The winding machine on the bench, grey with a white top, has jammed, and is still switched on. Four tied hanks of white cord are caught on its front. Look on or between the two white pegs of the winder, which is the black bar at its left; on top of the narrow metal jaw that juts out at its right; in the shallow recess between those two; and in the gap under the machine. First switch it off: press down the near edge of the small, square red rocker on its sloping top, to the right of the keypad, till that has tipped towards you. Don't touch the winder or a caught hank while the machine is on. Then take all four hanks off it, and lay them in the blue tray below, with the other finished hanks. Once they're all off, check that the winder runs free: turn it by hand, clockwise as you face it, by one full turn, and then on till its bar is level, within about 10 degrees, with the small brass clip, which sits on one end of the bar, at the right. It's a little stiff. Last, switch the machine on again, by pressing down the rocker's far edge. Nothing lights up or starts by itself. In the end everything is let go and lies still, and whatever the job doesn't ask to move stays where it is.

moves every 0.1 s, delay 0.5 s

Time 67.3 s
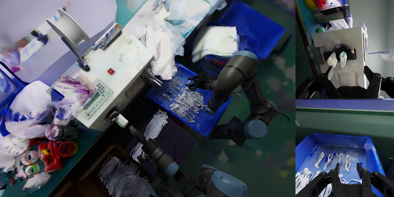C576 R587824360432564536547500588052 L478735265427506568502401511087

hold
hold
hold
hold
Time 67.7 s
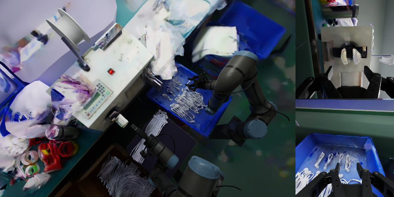C576 R587824360432564536547500588052 L480745268425501566500400501087

L500500500500500500460
L500500500500500500460
L500500500500500500460
L500500500500500500469
L500500500500500500485
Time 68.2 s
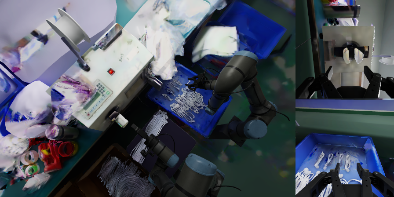C576 R587824360432564536547500588052 L481746269424500565500400500087

L500500500500500500493
hold
hold
hold
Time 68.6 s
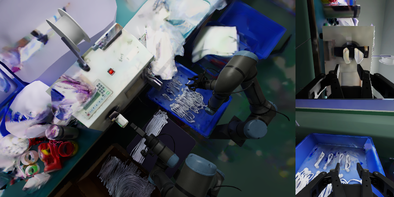C576 R587824360432564536547500588052 L481746269424500565500400500051

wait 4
L495504502
L491507504
L491507504
L491503505498499502500
L489501507496499504500
L486501509494500505500
L486502509494500504500
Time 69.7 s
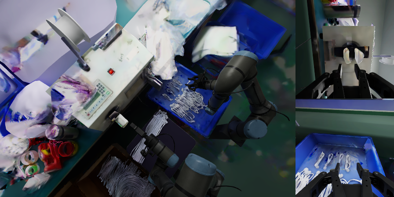C576 R587824360432564536547500588052 L479747269424500565500400500040

L486501510494500504500
L489501508496500504500
L493502503491500508500
L496504498487500511500
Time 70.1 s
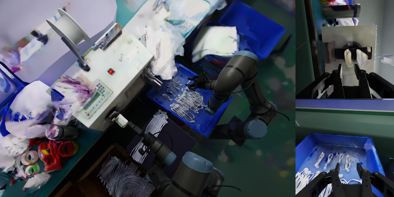C576 R587824360432564536547500588052 L476748272424499565504400504040

L495506495482500515500
L495508495482500514500
L495507494481500515500
L495506494481499514500
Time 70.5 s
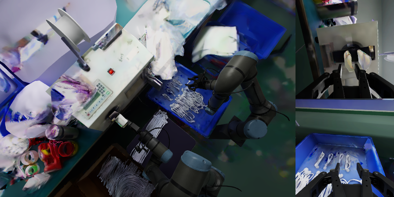C576 R587824360432564536547500588052 L472748274424500565509401509040

L494506494481500514500
L494505494482500514500
L494504493482500514500
L494504493482499514500
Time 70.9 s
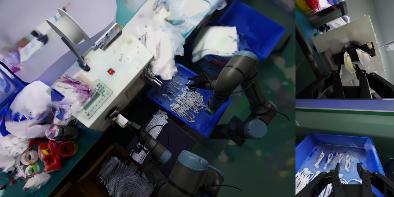C576 R587824360432564536547500588052 L471749273424499565526408529040

L494503493481499514500
L494502493481499514500
L494501493481500514500
L493501493482499514500
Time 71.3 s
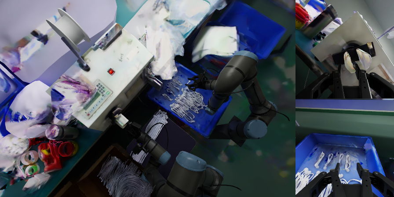C576 R587824360432564536547500588052 L469750271425499566544425550040

L493500493482499515500
L494499493482499515500
L494498493482500515500
L494498493482499514500
